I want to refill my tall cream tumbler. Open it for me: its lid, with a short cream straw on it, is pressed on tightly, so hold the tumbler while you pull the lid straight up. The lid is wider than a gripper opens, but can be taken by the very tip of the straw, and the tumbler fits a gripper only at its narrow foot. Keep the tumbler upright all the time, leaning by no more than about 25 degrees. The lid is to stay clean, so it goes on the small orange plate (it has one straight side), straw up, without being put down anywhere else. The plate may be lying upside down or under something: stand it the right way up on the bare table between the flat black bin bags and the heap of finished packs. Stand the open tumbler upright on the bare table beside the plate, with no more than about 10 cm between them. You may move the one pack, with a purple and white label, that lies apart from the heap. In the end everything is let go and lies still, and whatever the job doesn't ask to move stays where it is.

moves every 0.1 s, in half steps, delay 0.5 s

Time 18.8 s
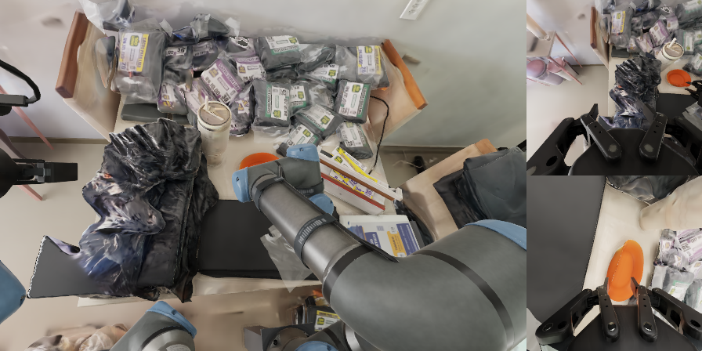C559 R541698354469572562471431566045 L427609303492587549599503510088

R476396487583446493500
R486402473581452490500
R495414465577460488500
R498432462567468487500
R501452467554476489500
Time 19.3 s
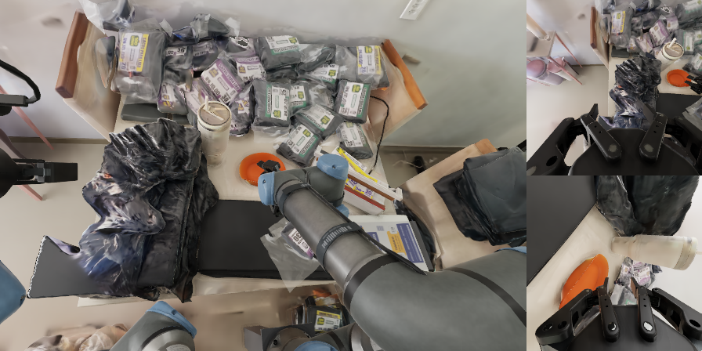C559 R531682359438539568458410513045 L427609303492587549599503510088

R501472477534486493500
R502486489515494497500
R500496497
hold
hold
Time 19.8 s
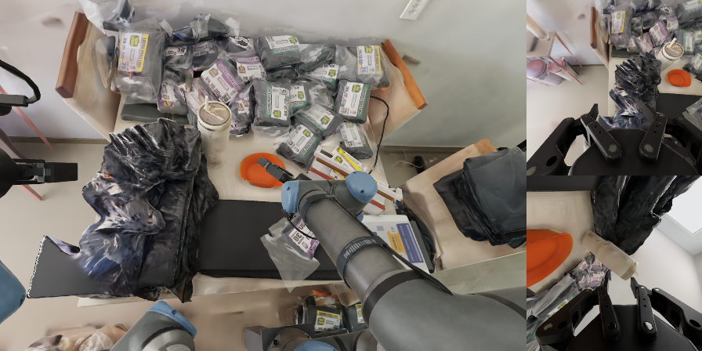C559 R529664352420508559456425451045 L427609303492587549599503510088

hold
R500498500500500500540 L500500500500500500460
R500500500500500500540 L500500500500500500460
R500500500500500500540 L500500500500500500460
R500500500500500500528 L500500500500500500460
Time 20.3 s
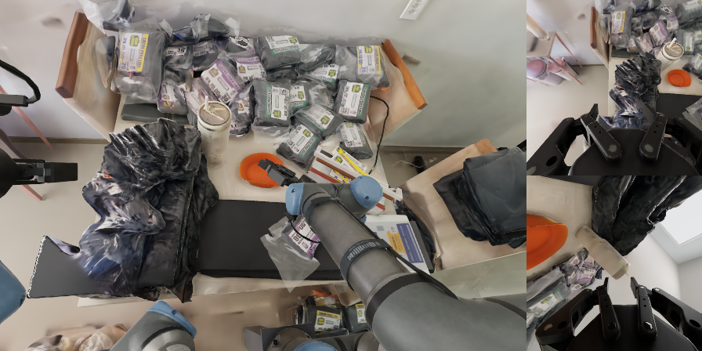C559 R530662350418506558456429445045 L427609303492587549599503510088

R500500500500500500515 L500500500500500500472
L500500500500500500481
L500500500500500500494
hold
hold
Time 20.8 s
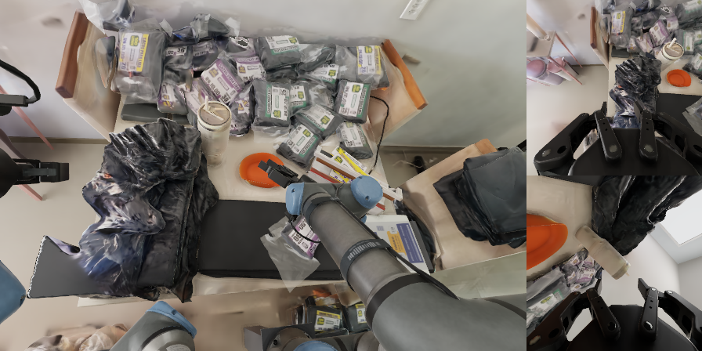C559 R530662350418506558456429445086 L427609303492587549599503510041

R497494502506498498500
R483480507521490495500
R466462514545478491500
R450450516566466486500
R443448513587460481500
R441454507603456477500
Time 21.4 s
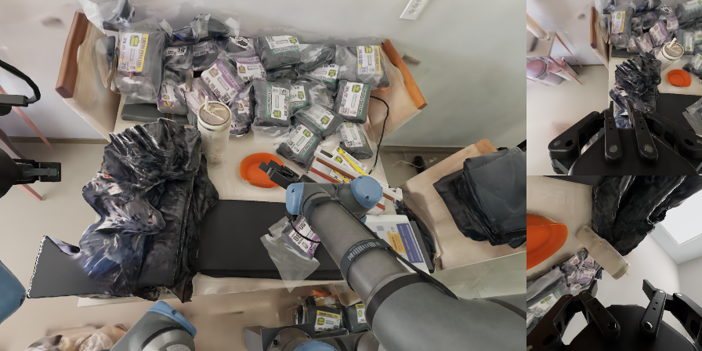C559 R530662350418505558456429445087 L427609303492587549599503510028

R445470502616454475500
R451492500623454473500
R464518501625454473500
R476540507624456474500
R489558515619460475500
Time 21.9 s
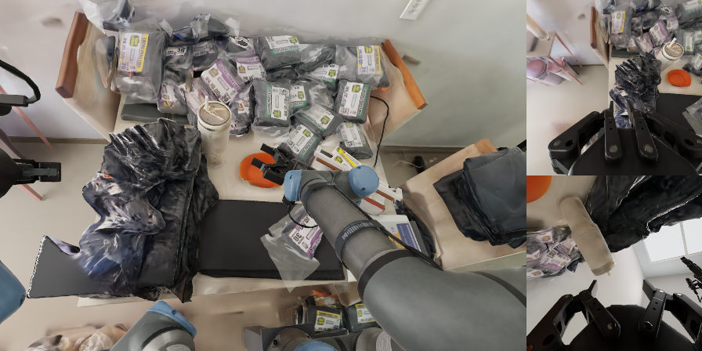C559 R518651353405490530472484405087 L427609303492587549599503510028

R496568525607464479500
R502566528589470481500
R504556527567478485500
R504538519542486490500
R501518512519494496500
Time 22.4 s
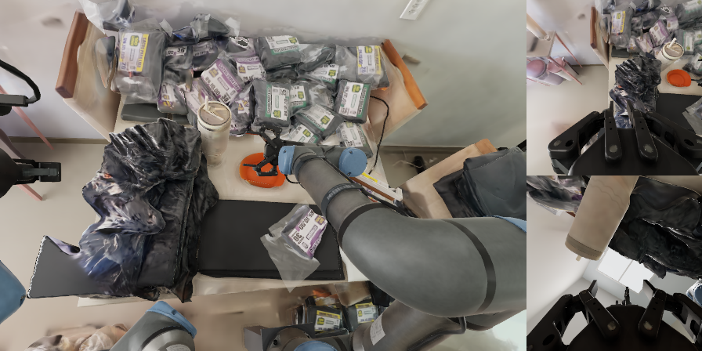C559 R512657355401502489509573432087 L427609303492587549599503510028

R500504503
hold
hold
hold
hold
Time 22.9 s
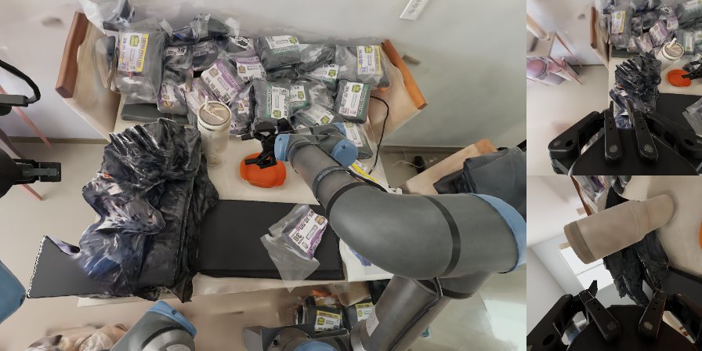C559 R512666360404518479524592469087 L427609303492587549599503510028

R498502501504498499500
R495514503517494500500
R491530509539488500500
R486548512559484500500
R484560519575478499500
R482572523588474500500
R480578531597470498500
R479580537604468498500
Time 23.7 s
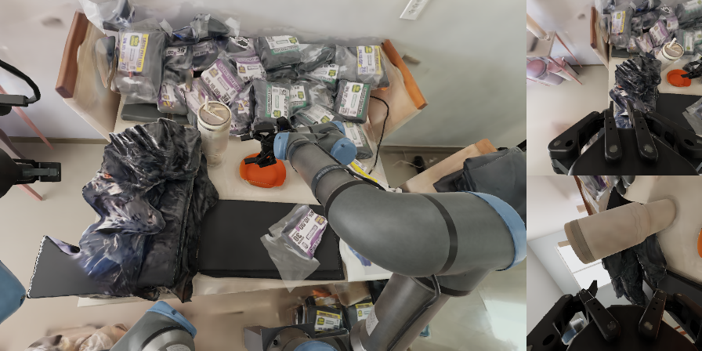C559 R512668360404520478524595479087 L427609303492587549599503510028

R477582540605466497500
R479578544604466498500
R478572545598466497500
R482562544593468496500
R483552541583472496500
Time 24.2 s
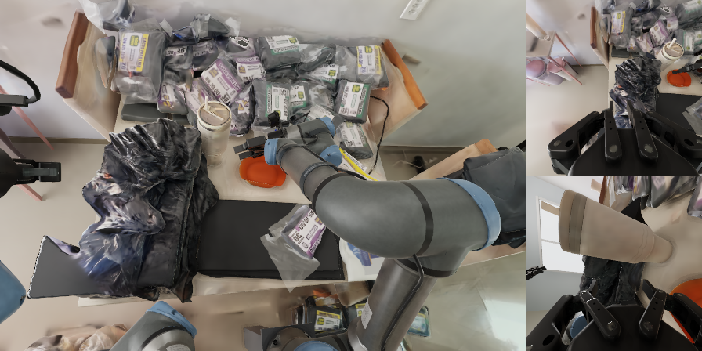C559 R508682366409536479522584549087 L427609303492587549599503510028

R486540536570476495500
R488532528551482496500
R493520517532488497500
R496512508514496500500
R498504501
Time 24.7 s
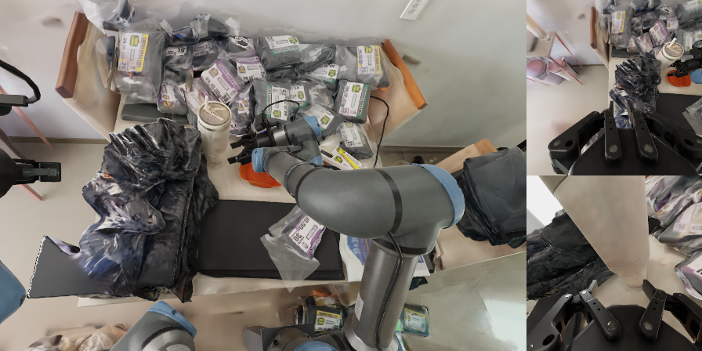C559 R503697376414551490503524597087 L427609303492587549599503510028

R499504498
R500504500
R500504500
hold
hold
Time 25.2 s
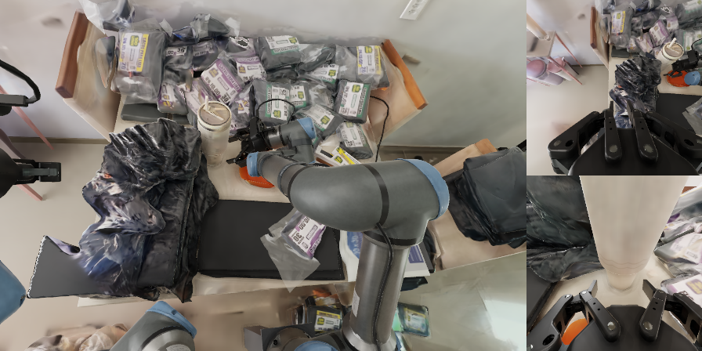C559 R502701380416554497495499600087 L427609303492587549599503510028

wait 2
R491502504500500503500
R466508511499502513500
R440514515499502523500
R426520510499500530500
R433520498498498528500
R454516493498498521500
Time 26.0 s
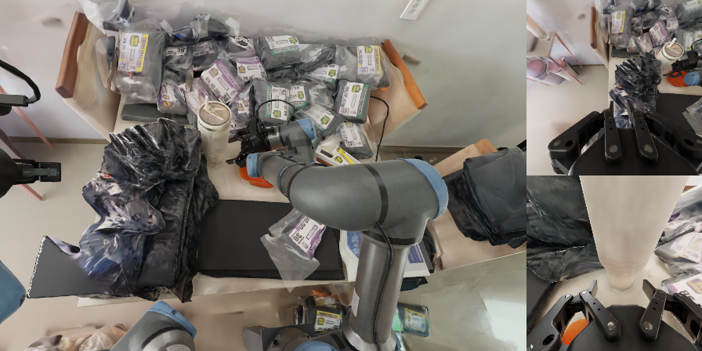C559 R501701380415553496496500600087 L427609303492587549599503510028

R478508493497500510500
R494500499
hold
hold
hold
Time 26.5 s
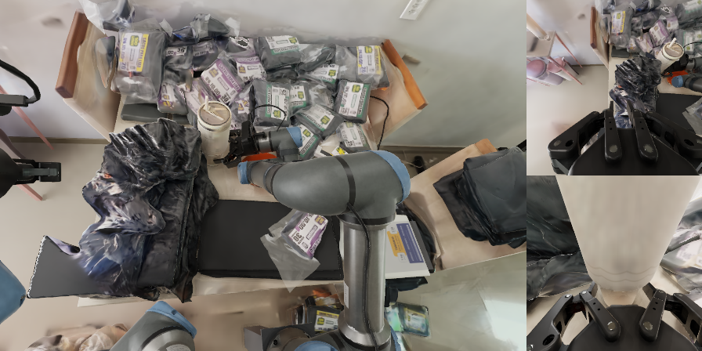C559 R488705381407536496495500600087 L427609303492587549599503510028

R500496500500500500460
R500496500500500500460
R500498500500500500460
R500498500501500502460
R500498500501500502460
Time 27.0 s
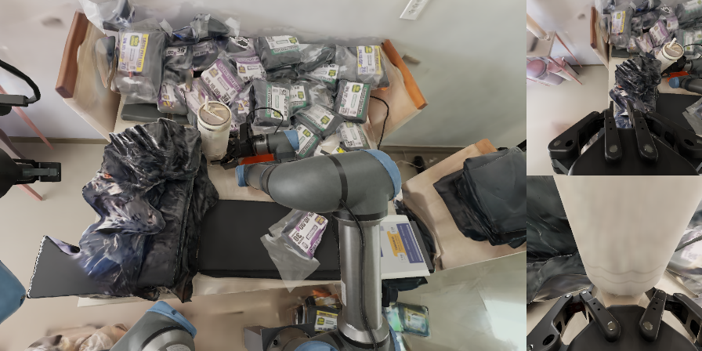C559 R487706381407536496496501600087 L427609303492587549599503510028

R500498500501500502460
hold
hold
hold
hold
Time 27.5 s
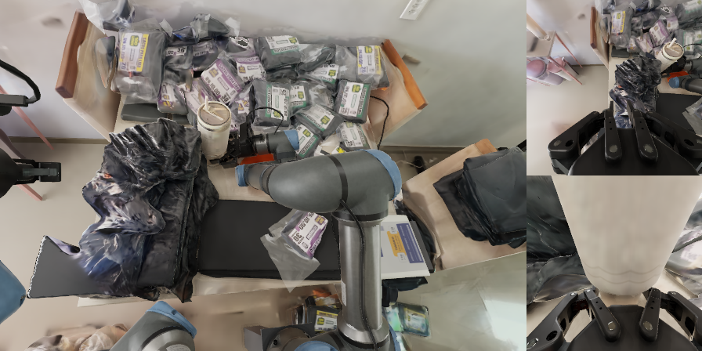C559 R487705381407535496496500600078 L427609303492587549599503510028

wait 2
L501496504
L500490517497500495500
L502480538493500490500
L504474561488498486500
L510470584484498484500
L517474608479496483500
L529484631476498483500
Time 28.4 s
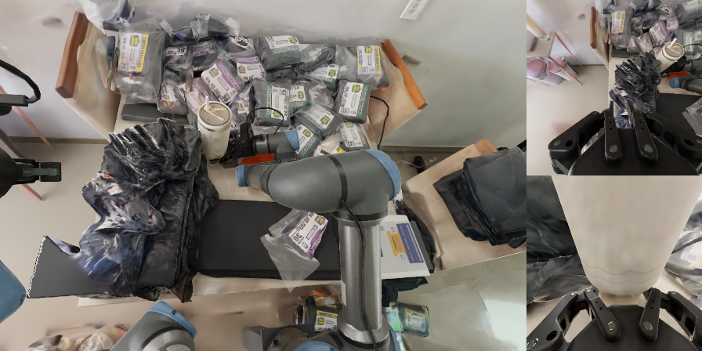C559 R487705381406535496496500600078 L427608303492587549599503510028

L545500652474496487500
L567518665473496490500
L592538673471496493500
L614558674471496496500
L633574666471496501500
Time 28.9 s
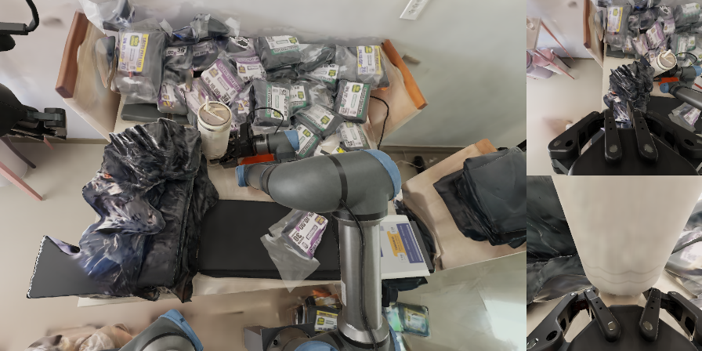C559 R487705381406535496496500600078 L431602327504594535599491513028

L648586648473496504500
L652592626477498506500
L646592600481498508500
L632586576486498508500
L604568551489500508500
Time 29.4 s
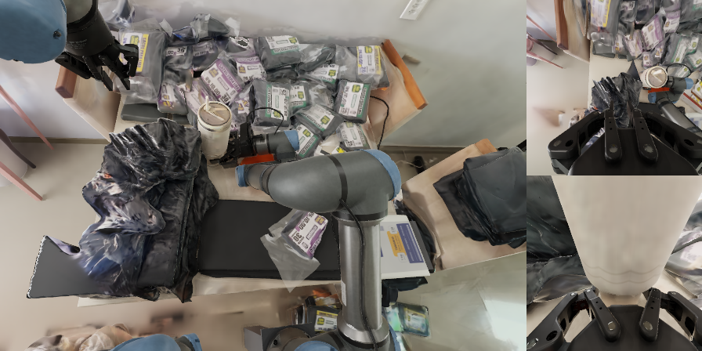C559 R487705381406535496496500600078 L454613365506599513598491518028

L565544530493500505500
L528518512
L507506503
hold
hold
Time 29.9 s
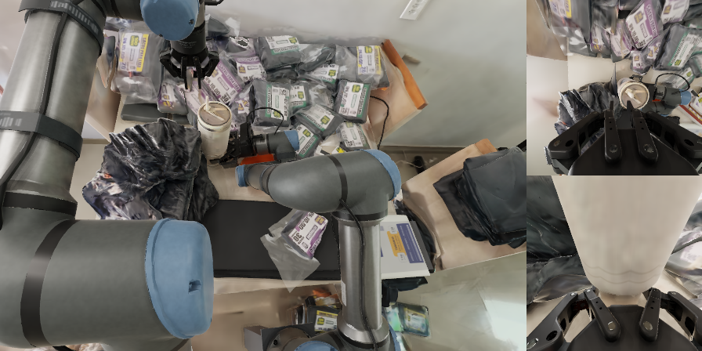C559 R487705381406535496496500600078 L482630384501600501598499520028

hold
L500520500
L499556498
L498570497
L498544497
L499510498
L499496498
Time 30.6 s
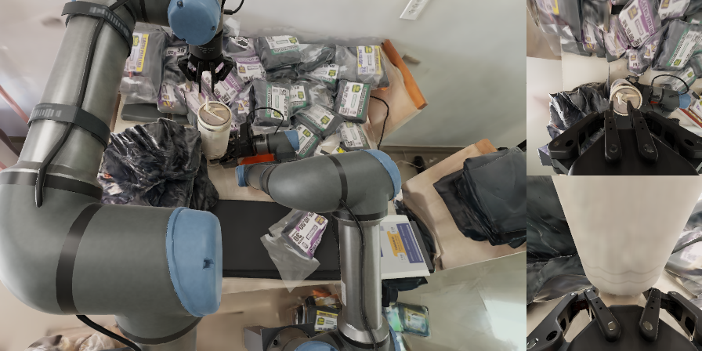C559 R487705381406535496496500600078 L485635385500600500598500520028

L499496498
hold
hold
hold
hold
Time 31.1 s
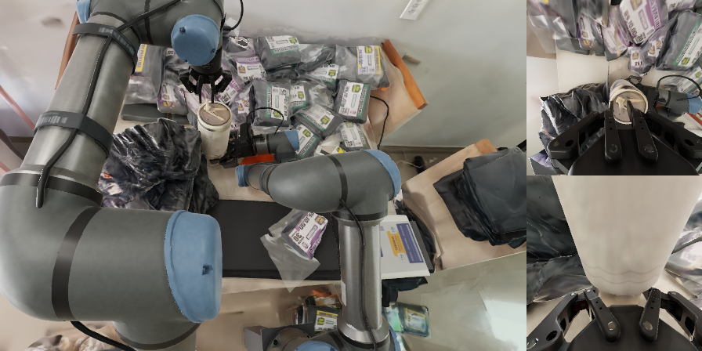C559 R487705381406535496496500600078 L485642385500600500598500520028

L500500500500500500472
L500500500500500500472
L500500500500500500472
L500500500500500500488
L500500500500500500494
L500500500500500500494
L500494500500500500494
L500488500
L500476500
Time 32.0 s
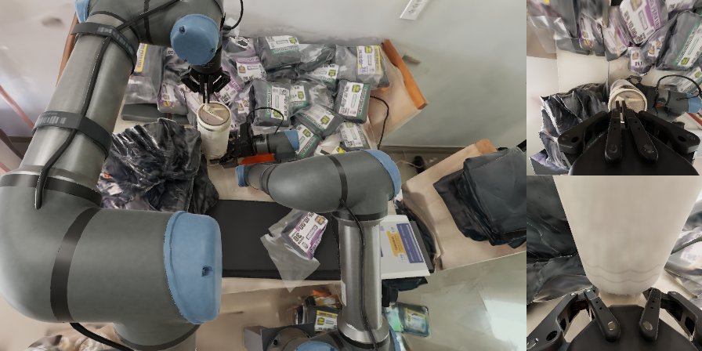C559 R487705381406535496496500600078 L485642385500600500598500520006

L498468501
L500474503
L500478503
L501476502
L501474502
L501476502
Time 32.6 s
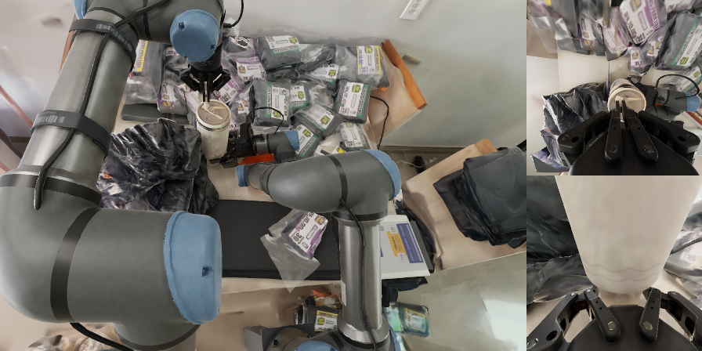C559 R487705381406535496496500600078 L485638384500600500598500520006

L501474502
L501476502
L501488502
hold
hold
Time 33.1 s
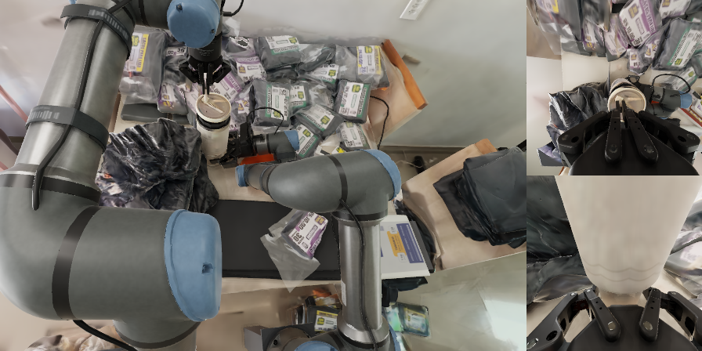C559 R487705381406535496496500600078 L485633384500600500598500520006

hold
hold
hold
hold
R503494500
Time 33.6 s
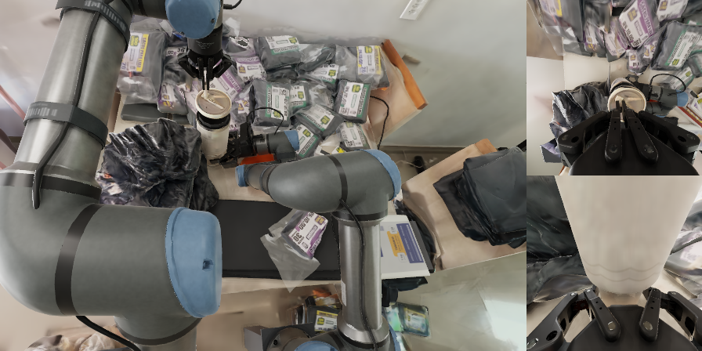C559 R488705381406535496496501600078 L485630385500600500598500520006

R507486500
R513484501
R516484501
R516490501
R513490501
R511490502
R511492502
R511496502
R508498501
R508498501
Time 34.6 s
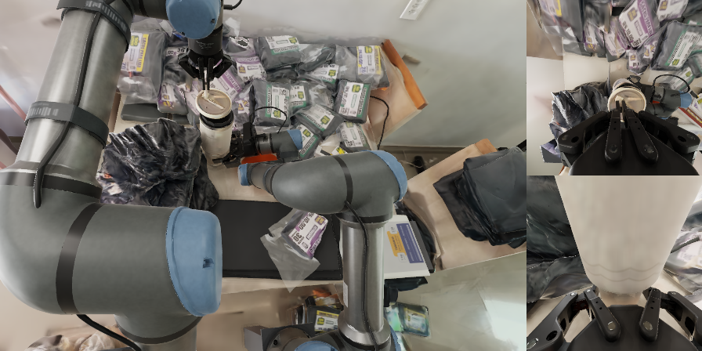C559 R490704381407535496496501600078 L485630385500600500598500520006

R508498501
R508498501
R506496501
R506496501
R506496501
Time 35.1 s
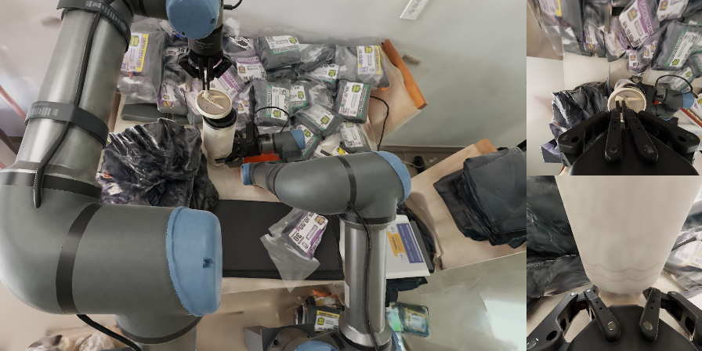C559 R493704381406535496496501600078 L485630385500600500598500520006

R506496501
R503498500
R503498500
R504500502
R504502502
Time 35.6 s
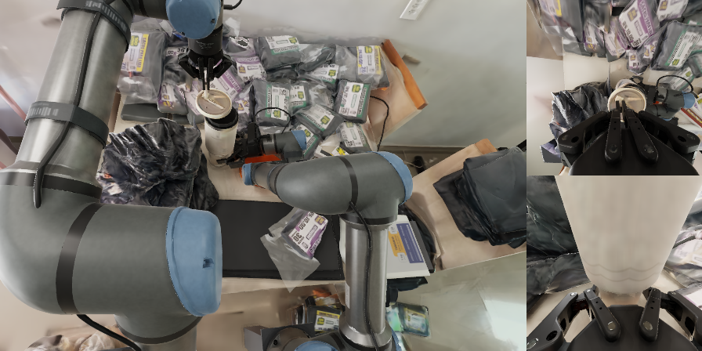C559 R494704381407535496496501600078 L485630385500600500598500520006

R504502502
R503504500
R504502502
hold
hold
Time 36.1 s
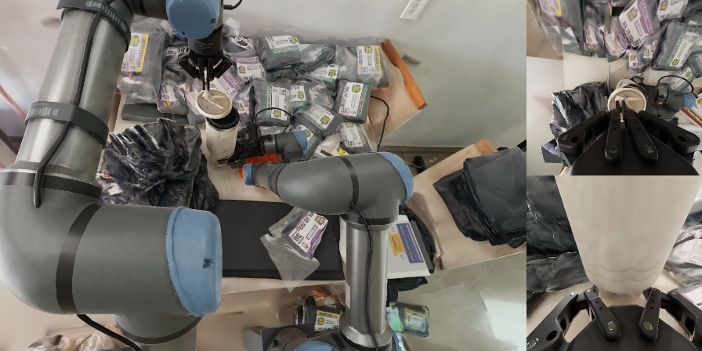C559 R495704381406535496496500600078 L485630385500600500598500520006

hold
hold
R500500500502500499514
R500500500502500499510
R500500500500500500510
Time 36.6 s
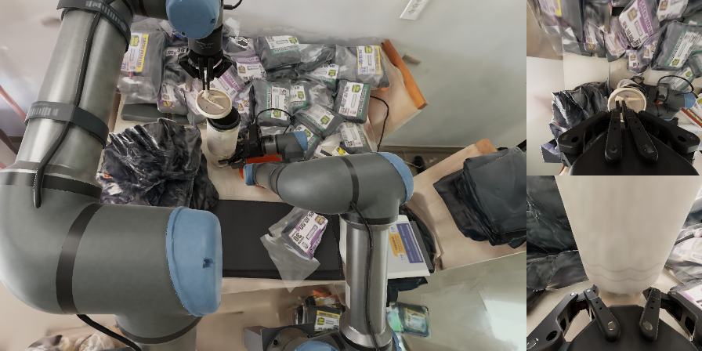C559 R495705381406535496496500600078 L485630385500600500598500520006

R498496501500500500507
hold
hold
hold
hold
hold
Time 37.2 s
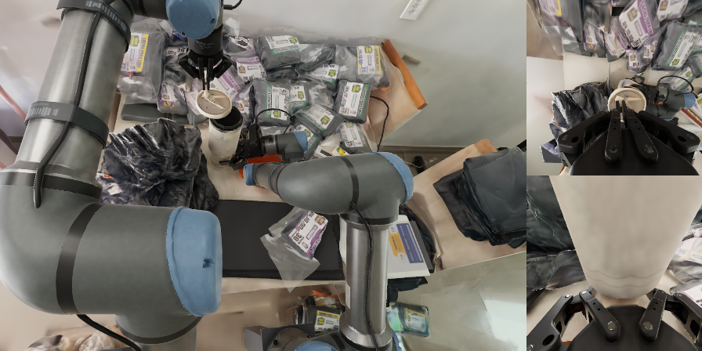C559 R495705381406535496496500600087 L485630385500600500598500520006

R506500501500500493500
R523496501501502477500
R548492496504502461500
R569488481503502449500
R577488468502498450500
R563490468501496463500
R532496483500496483500
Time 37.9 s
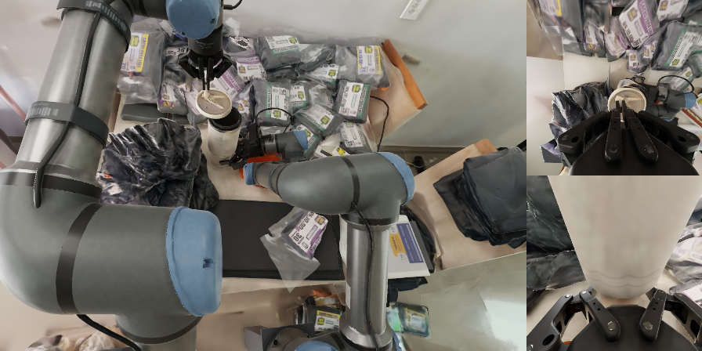C559 R497705381410543497496500600087 L485630385500600500598500520006

R509500496
hold
hold
hold
R529482507500506497500
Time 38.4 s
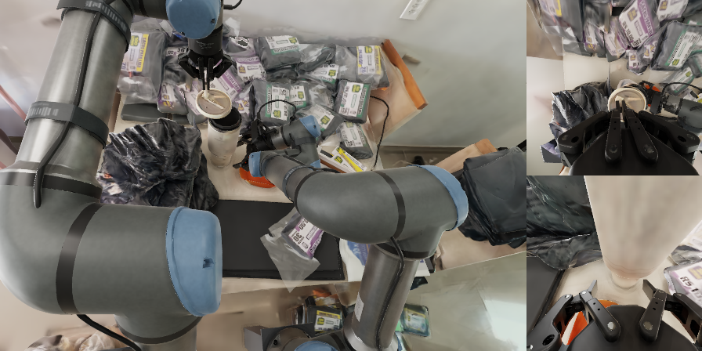C559 R510703376426567496495500600087 L485630385500600500598500520006

R605434514500518493500
R701372511501532487500
R771326486499544484500
R689378480499530488500
R680386454499530488500
R663398440498528490500
R670390432498530490500
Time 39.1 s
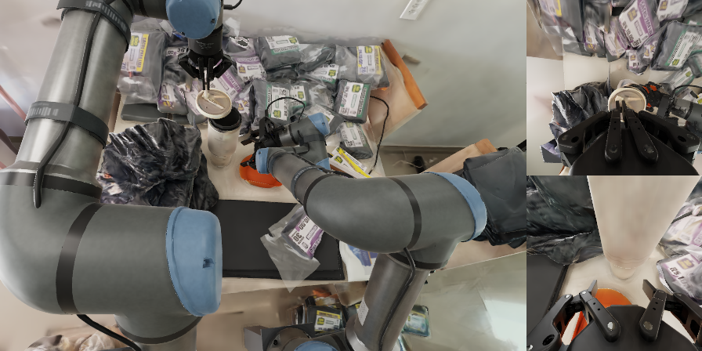C559 R532688377429570505508501600087 L485630385500600500598500520006

R574452463498512494500
R519488489
hold
hold
hold
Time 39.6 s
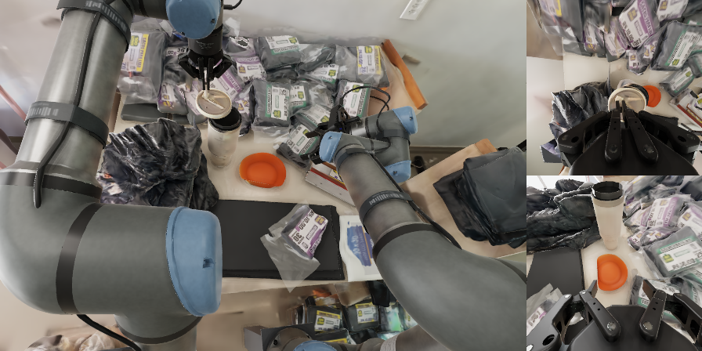C559 R572663367438576520531501595087 L485630385500600500598500520006

L560500485503520500494
L693504441512566499494
L805508384520606501494
L726504405514578500494
L646500422510552500494
L550498470503520500494
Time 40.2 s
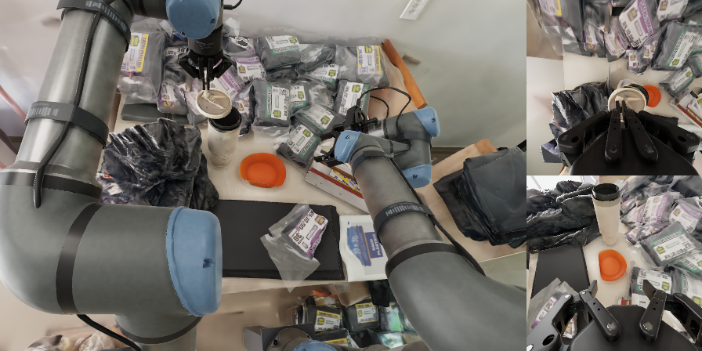C559 R573662366439577520531500595087 L491630383500600501599500513006

L542500473503516500494
L498496501
hold
hold
L504534512498502501494
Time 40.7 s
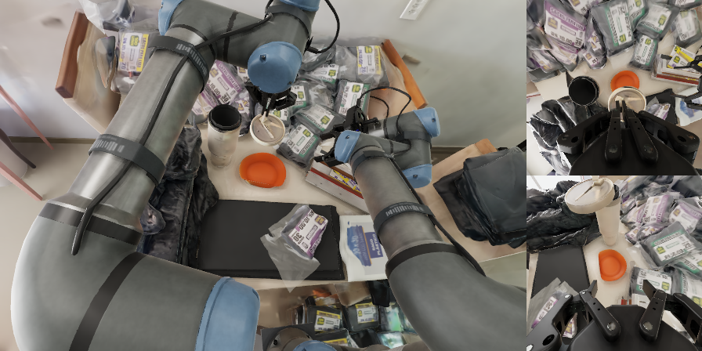C559 R573662366439577520531500595087 L532631366503600509593501464006

L515620536494508502494
L527730557489514505494
L532800553486520505494
L520708528491514504494
L511680509491512501494
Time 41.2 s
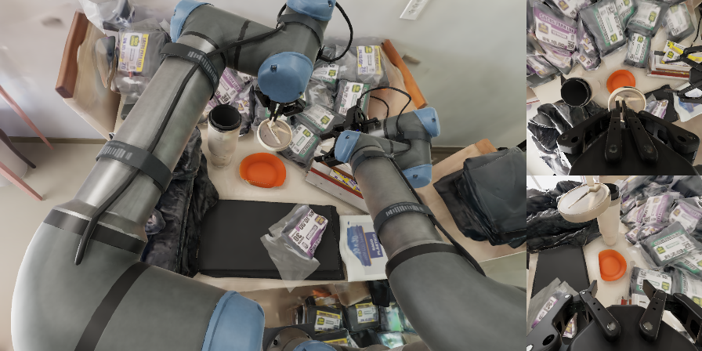C559 R573662366439577520531500595087 L532632367503600510593501464006

L508626501494506502494
L507606500494506502494
L503528498
hold
hold
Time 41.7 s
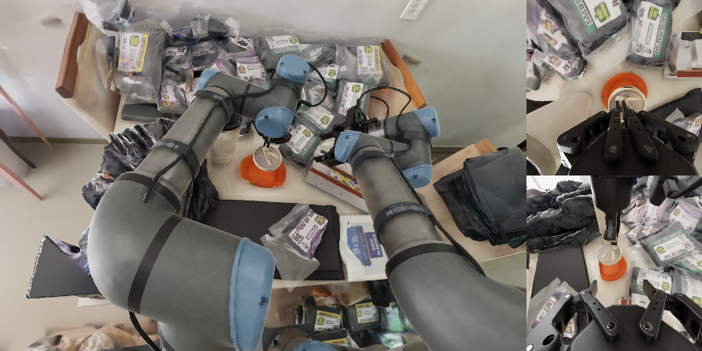C559 R573662366439577520531500595087 L537682376500600502589500454006

hold
L500522500
L500562503
L500578503
L498552501
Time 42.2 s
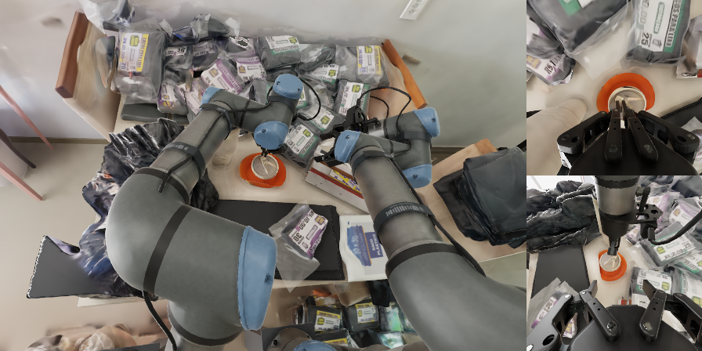C559 R573662366439577520531500595087 L537691376500600500588500452006

L499516498
hold
hold
hold
hold
L498498501500500500522
